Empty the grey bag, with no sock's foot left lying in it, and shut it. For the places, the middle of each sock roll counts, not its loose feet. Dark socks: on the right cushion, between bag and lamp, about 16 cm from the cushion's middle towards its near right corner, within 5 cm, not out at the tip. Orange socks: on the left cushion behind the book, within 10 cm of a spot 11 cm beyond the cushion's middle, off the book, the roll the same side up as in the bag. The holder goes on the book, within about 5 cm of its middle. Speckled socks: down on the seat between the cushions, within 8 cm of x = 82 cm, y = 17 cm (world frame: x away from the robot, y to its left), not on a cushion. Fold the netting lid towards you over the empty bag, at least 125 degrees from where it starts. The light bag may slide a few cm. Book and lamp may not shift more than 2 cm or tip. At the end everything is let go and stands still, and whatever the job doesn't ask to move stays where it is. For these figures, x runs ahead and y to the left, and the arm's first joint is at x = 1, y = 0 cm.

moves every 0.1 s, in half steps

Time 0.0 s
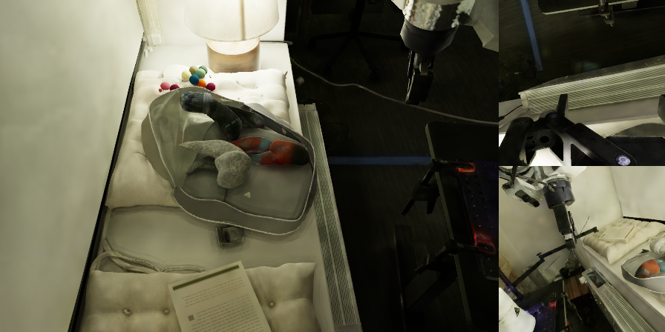C552 R574613391519595522479526406088e676518358

R475496495499504506500
R450492491497506512500
R420488486496510519500
R402486482494514522500
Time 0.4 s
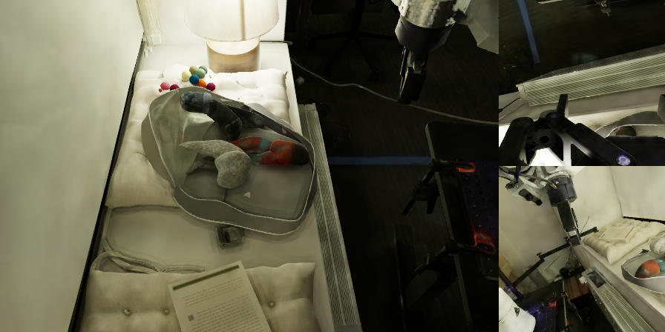C552 R569612390514597522477524406088e675518359

R397486479494516522500
R392486478494518522500
R390486477494518522500
R390484477494518522500
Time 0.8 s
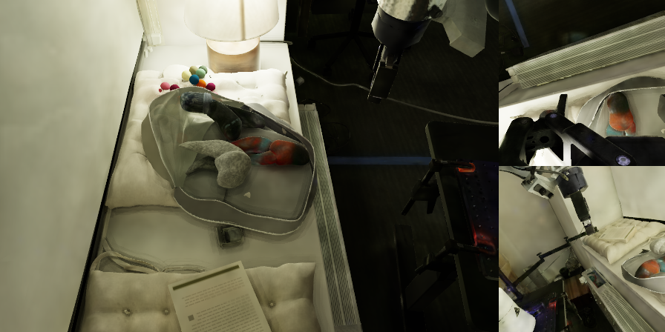C552 R555610388503598519468519407088e669517360

R389484476491518523500
R388484478491518523500
R390484477491516523500
R392484478494516522500
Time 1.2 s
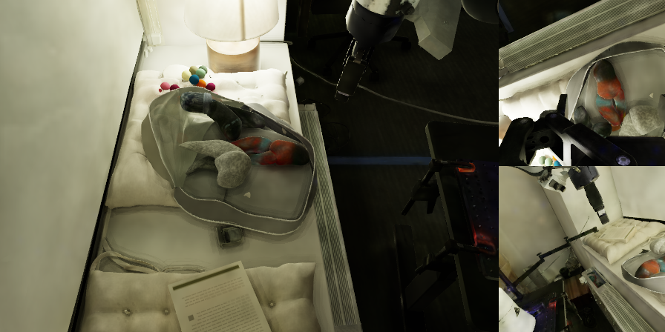C552 R541608386492598516461512409088e662517361

R399486478492516521500
R408486478493514519500
R421488481494512515500
R438490487496510511500
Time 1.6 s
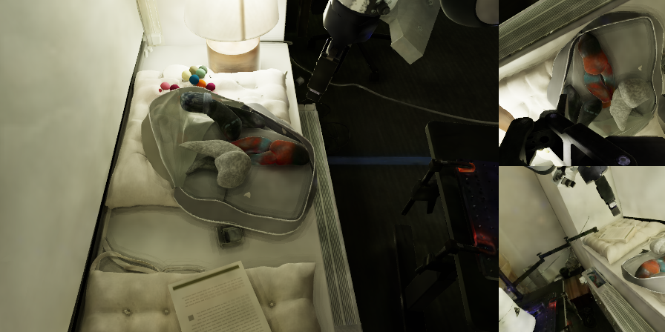C552 R530607384484598515456506410088e657517362

R447492487495510509500
R453492489495508509500
R456492488495508509500
R460492488496508507500
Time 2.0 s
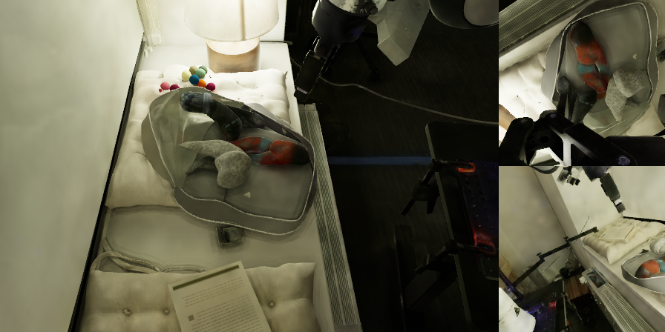C552 R525606383481597514454504411088e654517362

R463492488496508507500
R463492488496508507500
R465494489496506507500
R468494491497506505500
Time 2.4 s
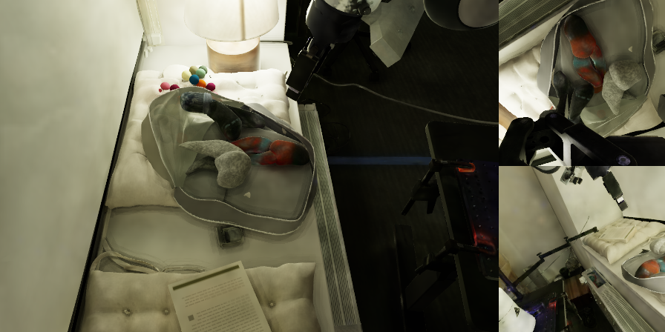C552 R522606382478597514452502412088e653517363

R475496492496506502500
R479496492496504502500
R482496492
R483496493
